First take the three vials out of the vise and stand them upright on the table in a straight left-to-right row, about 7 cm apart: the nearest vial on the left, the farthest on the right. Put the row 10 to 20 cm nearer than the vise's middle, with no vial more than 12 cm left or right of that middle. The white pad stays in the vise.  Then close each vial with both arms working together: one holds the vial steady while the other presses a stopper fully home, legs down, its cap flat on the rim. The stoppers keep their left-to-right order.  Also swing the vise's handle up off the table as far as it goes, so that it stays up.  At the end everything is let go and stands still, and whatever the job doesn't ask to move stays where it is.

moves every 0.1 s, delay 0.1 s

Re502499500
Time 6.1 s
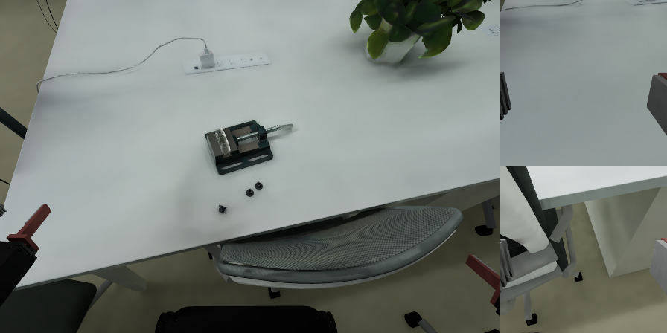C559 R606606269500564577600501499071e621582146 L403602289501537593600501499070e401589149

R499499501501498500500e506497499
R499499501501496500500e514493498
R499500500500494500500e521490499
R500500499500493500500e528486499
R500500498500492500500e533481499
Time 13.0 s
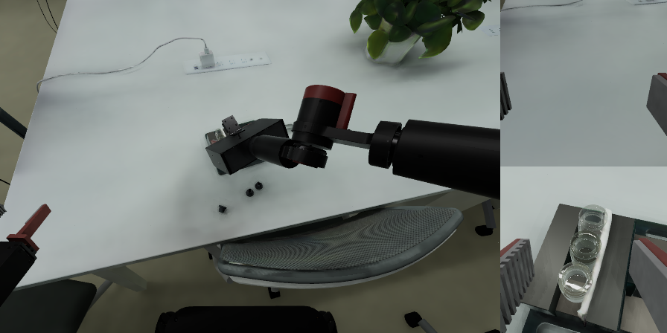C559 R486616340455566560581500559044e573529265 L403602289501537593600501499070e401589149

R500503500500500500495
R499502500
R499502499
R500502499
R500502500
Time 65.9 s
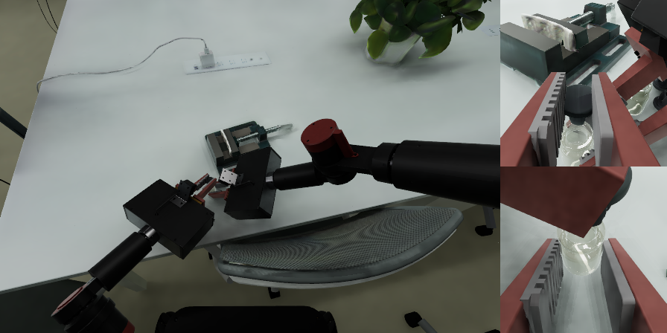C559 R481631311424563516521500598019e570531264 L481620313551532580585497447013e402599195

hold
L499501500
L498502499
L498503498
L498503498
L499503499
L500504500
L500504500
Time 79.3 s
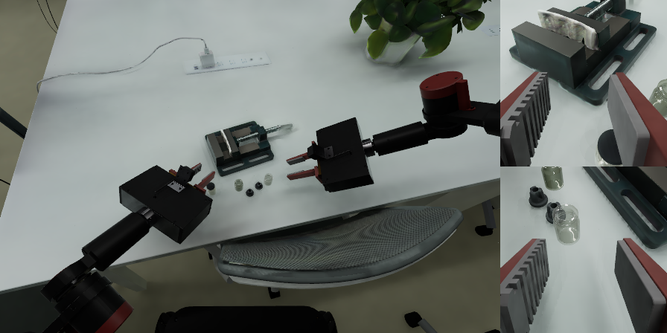C559 R526622321419559503504500600034e597528269 L478619319545546577585505447030e406598203

L523499507492510508500e527492530
L527496501492512506500e525491527
L528494496493512505500e522491523
L523492494496510503500e516492517
L514495496498506501500e509496509
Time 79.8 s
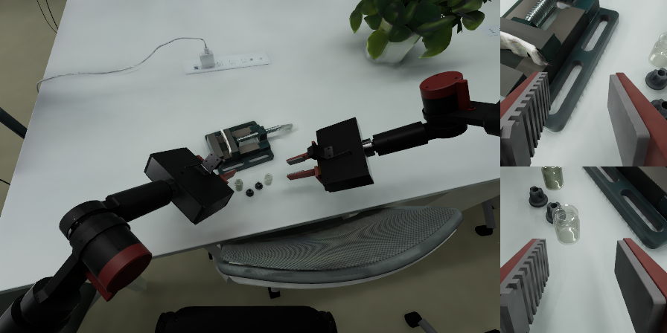C559 R526622321419559503504500600034e597528269 L491618320551562560572507431030e419595216

L505498499e504498504
hold
hold
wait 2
L502502500499502501500e501499502
L508508500498506502500e503496507
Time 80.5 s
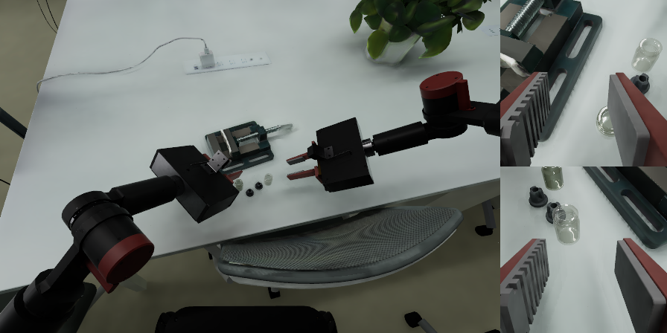C559 R526622321419559503504500600034e597528269 L494617319553564556569507428030e421593219

L515513499497510502500e505494512
L521515498497513501500e507491516
L524513497497515500500e508489518
L524510495496515498500e508488519
L522506496497513497500e508488518
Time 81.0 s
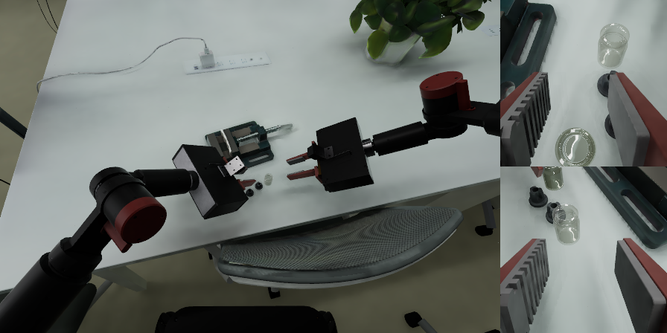C559 R526622321419559503504500600034e597528269 L503625318562568539550504414030e424590226

L518501497498510497500e506490514
L512499497499506498500e504494509
L505499499e502498503
hold
hold
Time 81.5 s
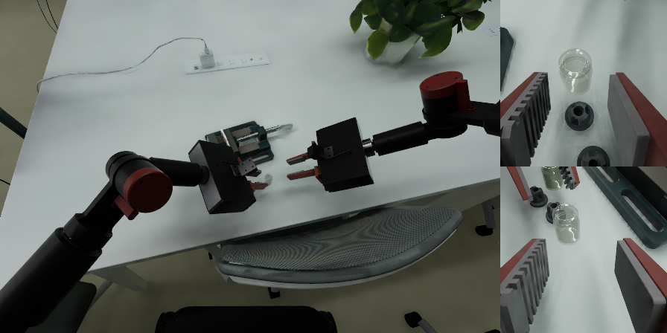C559 R526622321419559503504500600034e597528269 L510625316569566529539500408030e427586231

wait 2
L500502500
L500504500
L500504500
L500504500
L500504500
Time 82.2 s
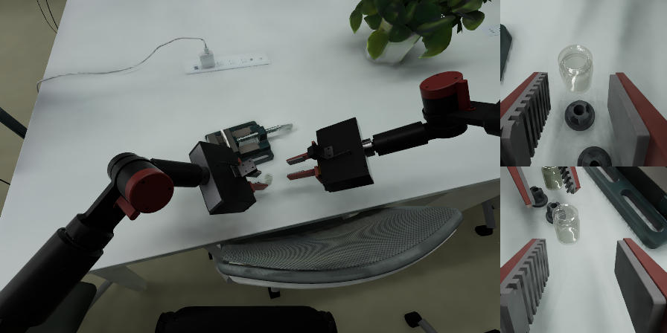C559 R526622321419559503504500600034e597528269 L510627317569566529539500408030e427586231

L500504500
L500504500
L500504500
L500504500
L500504500
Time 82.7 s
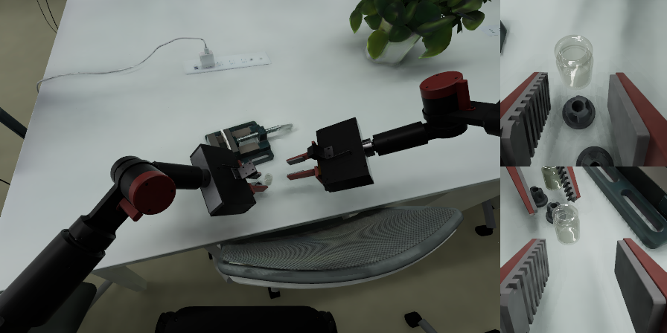C559 R526622321419559503504500600034e597528269 L510629316569566529539500408030e427586231

L500504500
L500504500
L500502500
hold
hold
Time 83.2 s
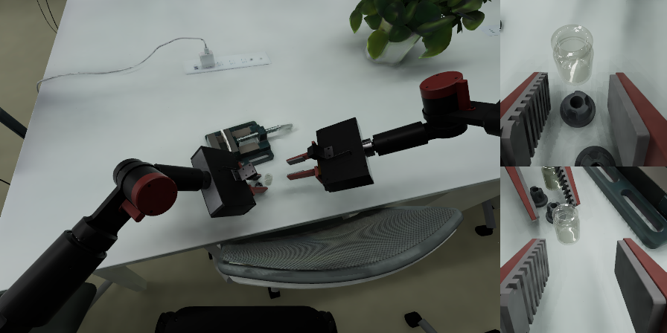C559 R526622321419559503504500600034e597528269 L510630316569566529539500408030e427586231

hold
L500500500500500500476
L500500500500500500476
L500500501500500500485
hold
hold
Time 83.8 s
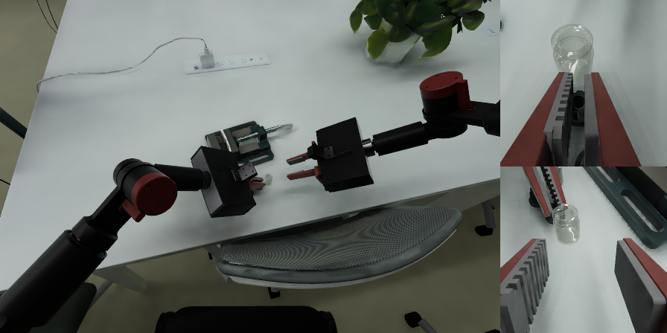C559 R526622321419559503504500600034e597528269 L510630316569566529539500408006e427586231

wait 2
L500494500500500500506
L500488500
L500492500
L501492500
L500488500
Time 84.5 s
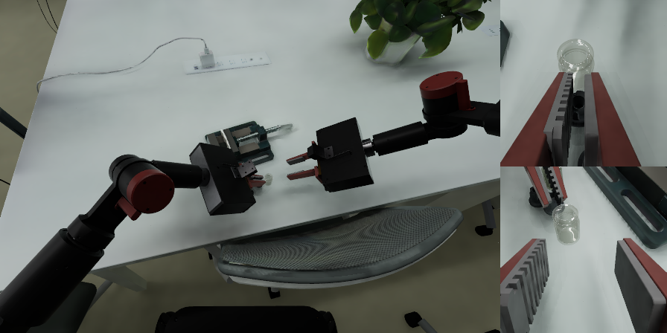C559 R526622321419559503504500600034e597528269 L510627317569566529539500408006e427586231

L500492500
L500498500483485493500
L500500500467469486500
L501499500464466485500
L501499499463466485500
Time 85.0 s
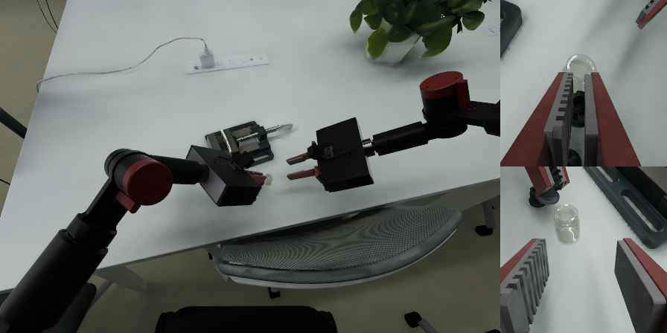C559 R526622321419559503504500600034e597528269 L510624317569566529562467429006e434585229

L502500499464466485500
L502500499464466484500
L501500499463466484500
L501499500463465484500e516492497
L501499500480481492500e503499499
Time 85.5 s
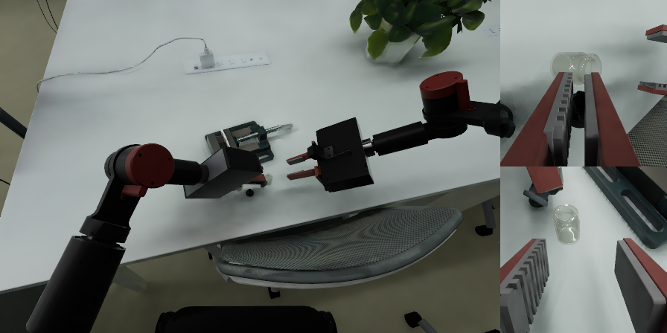C559 R526622321419559503504500600034e597528269 L510625316570566529563425519006e448580225

L500500499497497499500
L500500500
hold
hold
L498495500498500500500e497499505
L491482500493500499500e491496515
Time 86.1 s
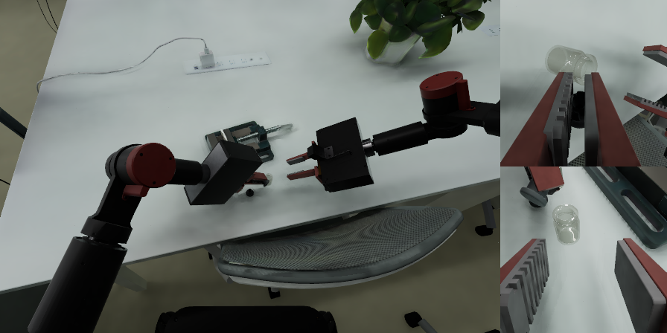C559 R526622321419559503504500600034e597528269 L510624316569566529558425533006e449579225

L483467500487499499500e485492526
L476458498484499501500e481488533
L472456495484499502500e481485533
L473462493487499503500e483486527
L482475495493499503500e489490517
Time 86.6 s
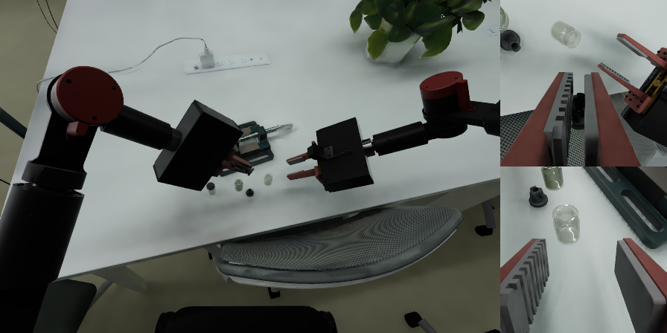C559 R526622321419559503504500600034e597528269 L499606313568572512557437552006e441575238

L493490499497500502500e495496507
L499498500
hold
hold
hold
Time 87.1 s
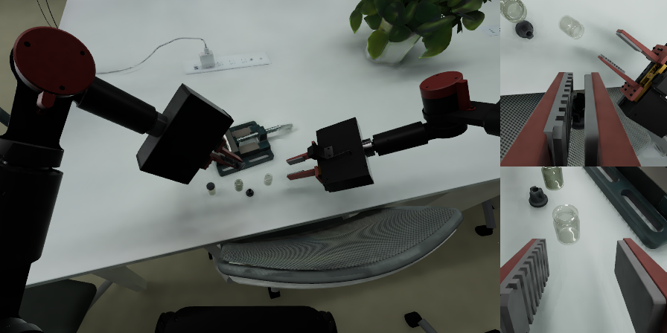C559 R526622321419559503504500600034e597528269 L496601313567574509559441555006e438572243

L498505499498499500500e496501501
L490517498492498503500e485500507
L477532496484496506500e471497516
L463541494478493508500e461494520
L448544494475488510500e454490522
L436542495474484511500e452487520
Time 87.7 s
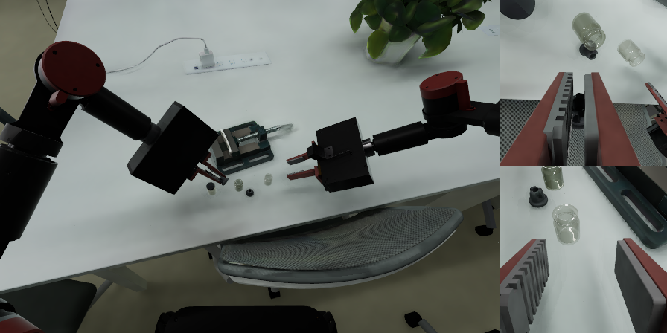C559 R526622321419559503504500600034e597528269 L484616310559580493557465574006e426571248

L436533496476483510500e457484517
L444523498481484508500e465485513
L465511499489489504500e478490507
L487503500496496501500e492496503
L498501500
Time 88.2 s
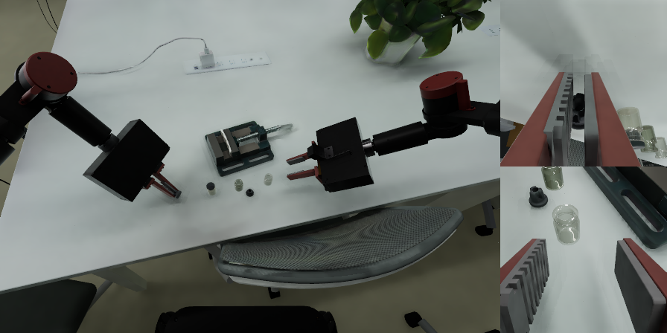C559 R526622321419559503504500600034e597528269 L458629308552583479538500593006e407566255

hold
hold
hold
L500502500
L500503500
L500504500
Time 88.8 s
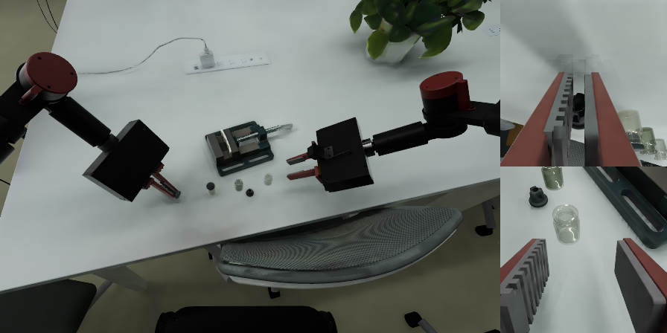C559 R526622321419559503504500600034e597528269 L458629308552583479537500593006e407565255

L500504501
L500504500
L500504500
L499504500
L499502500
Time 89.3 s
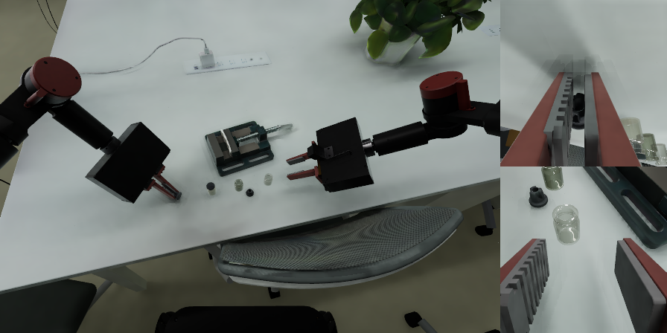C559 R526622321419559503504500600034e597528269 L458632308552583479537500593006e407565255

hold
hold
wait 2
L501500500500500500524
L500500500500500500524
L500500500500500500516
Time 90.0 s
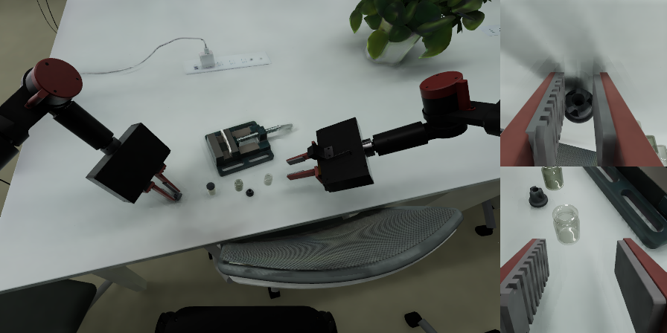C559 R526622321419559503504500600034e597528269 L458632308552583479538500593020e407565255

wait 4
L499499500
L498498501
L497496501
L496494502
L497490501
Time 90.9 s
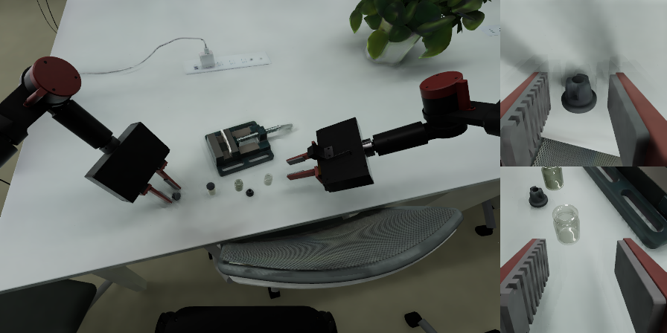C559 R526622321419559503504500600034e597528269 L457631308552583479538500593030e407565255

L499486501
L500491500
L500497500512519495500
L499500500524539491500
L499500500527543490500
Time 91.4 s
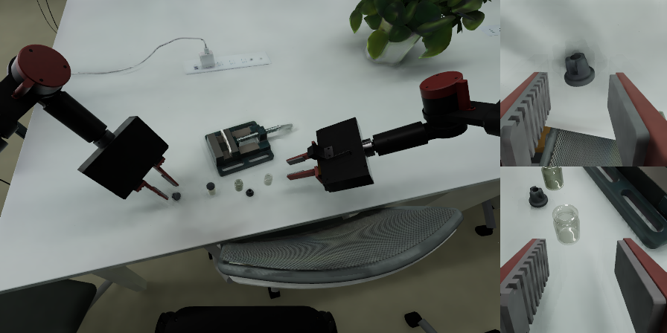C559 R526622321419559503504500600034e597528269 L457627308552583478557486581030e406564256

L500499500527543489500
L500500500526543489500
L500500501527543489500
L499499501527542489500
L499500500526542489500
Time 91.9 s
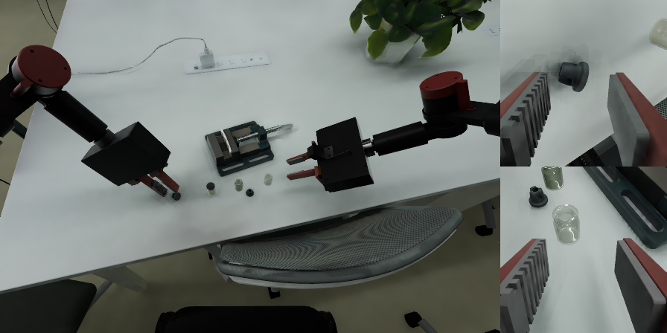C559 R526622321419559503504500600034e597528269 L457627309551583478585447496030e402562257

L500500500526543489500
L500499500527543489500
L500499500515523494500
L499500500502503499500
hold
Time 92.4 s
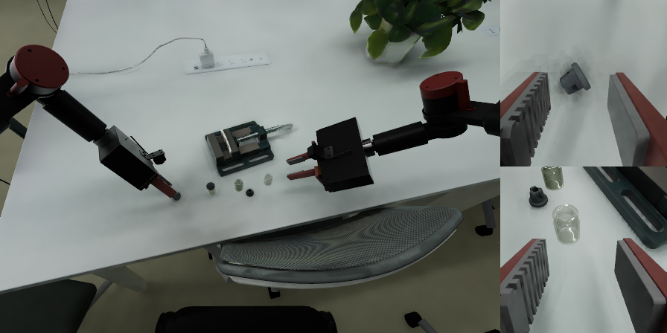C559 R526622321419559503504500600034e597528269 L457627309551583479551450429030e401561257

hold
L501499499502504501500e502500501
L502499495508515505500e506499502
L504496493515529509500e511499502
L506492493519538511500e516498503
L507488496521543512500e517498503
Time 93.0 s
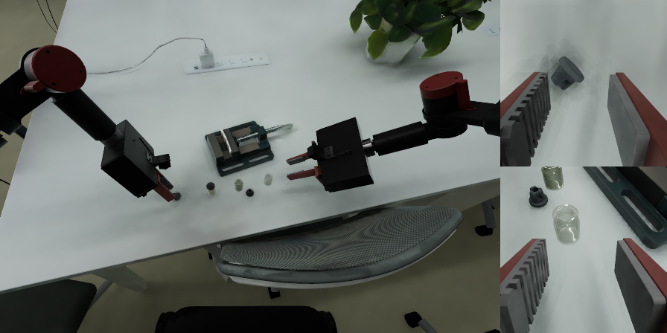C559 R526622321419559503504500600034e597528269 L458626307536591479529467410030e403561258

L508484499521543513500e517498503
L509482501519538512500e516498502
L509483502515531509500e513499501
L505489501508518506500e508499501
L502496500503506502500e504499501
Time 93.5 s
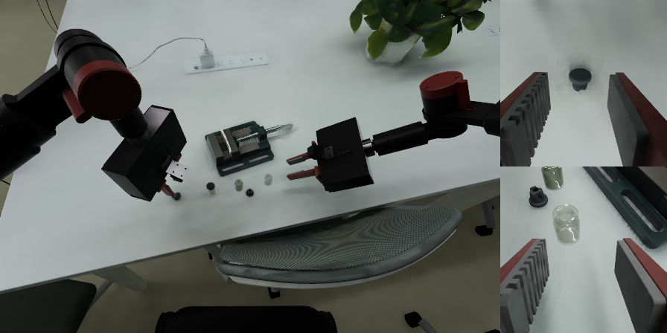C559 R526622321419559503504500600034e597528269 L462618307507600496466499406030e411560259

hold
hold
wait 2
L500510501e501503498
L500529501e501509494
L500533499e501510493
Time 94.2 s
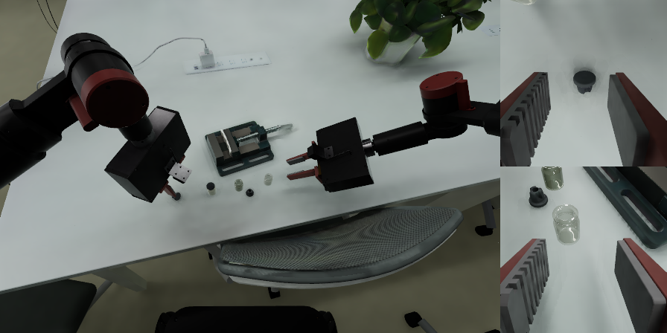C559 R526622321419559503504500600034e597528269 L463620307506600498463500407030e412561259

L500516499e501505497
L500503500
hold
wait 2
R489502498e493502500
R469506494e482504499
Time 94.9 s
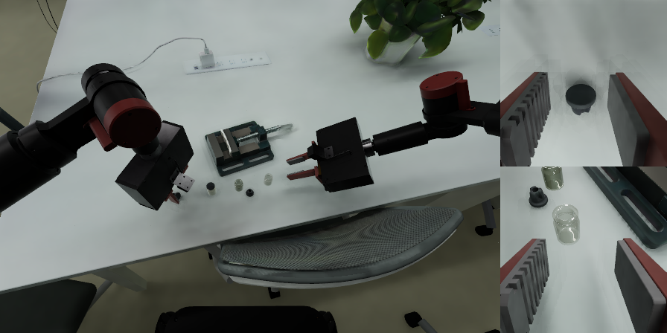C559 R525622321419559504504500600034e596529269 L463627307506600497463499407030e412564257

R464506491e480505498
R482503495e490502499
R496501499
hold
hold
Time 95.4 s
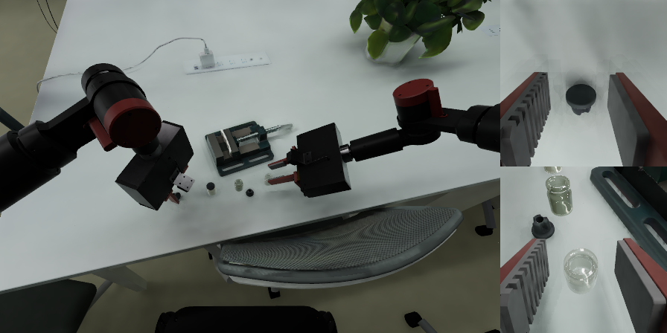C559 R515624319419558503504500600034e590530269 L463627307506600497463499407030e412564257

hold
R500502500 L499503500
R499505499 L497506500499500499500
R499505499 L497506500
R500505499 L498506500
R500504500 L499504500500500499500
R499503500 L499504500
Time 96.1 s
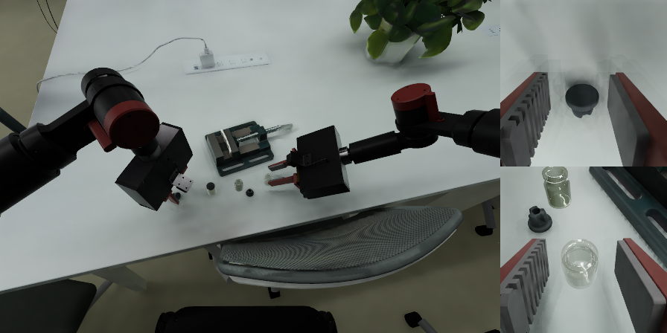C559 R515626319419558504504500600034e590532268 L462629307507600497463500407030e411564257

R499504499 L499505500
R500504499 L500504500
R500503500 L500504500
R500503500 L500503500
R500503499 L500503499
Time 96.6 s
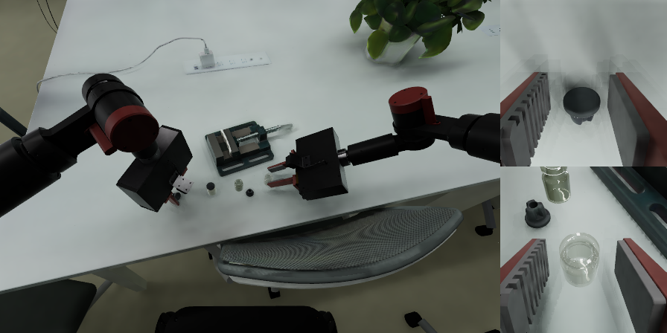C559 R515628319419558504504500600034e590534268 L462631307508600497463500407030e411565256

R500503500 L500503500
hold
R500502499
R500502500
R500503500
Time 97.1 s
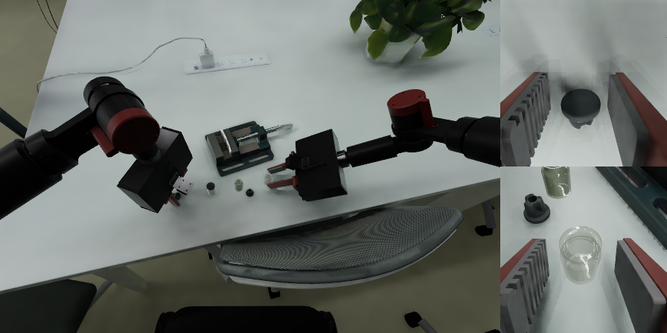C559 R515629319419558504504500600034e589535268 L461632307508600497463500407030e411565256

R500503499
R500503500
R500503500
R500503499
R500502500
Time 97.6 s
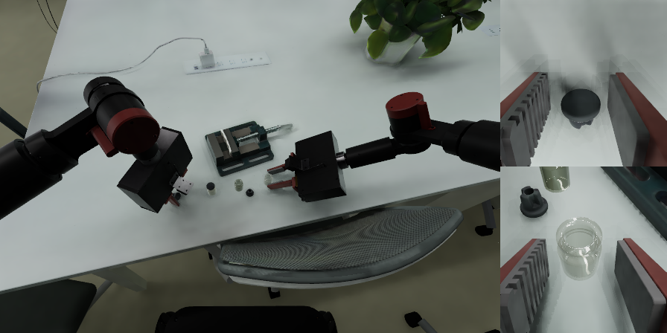C559 R515631319419558504504500600034e589537267 L461632307508600497463500407030e411565256

R500502500
R500502499
hold
hold
hold
L501500499
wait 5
R500500500500500500481 L500500500500500500479
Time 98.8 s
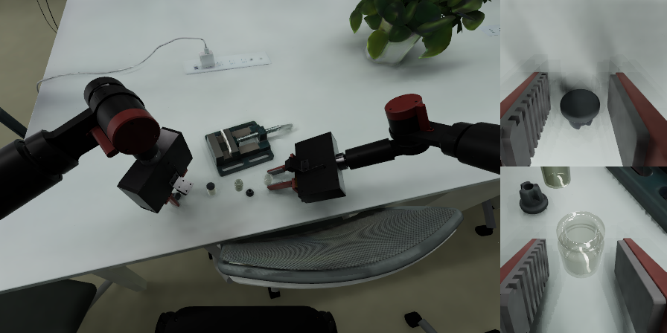C559 R515631319419558504504500600034e589538267 L461632307508600497463500407030e411565256

R500500500500500500481 L500500500500500500479
R500500500500500500490 L500500500500500500488
R500500500500500500495 L500500500500500500491
L500500500500500500491
L500500500500500500491
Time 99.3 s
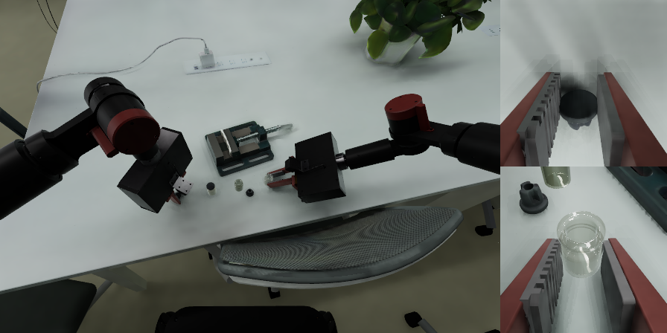C559 R515631319419558504504500600020e589538267 L461632307508600496463500407018e411565256

R500500500500500500506 L500498500
L500497500
L500498500
L500498501
L499497500
L500497500
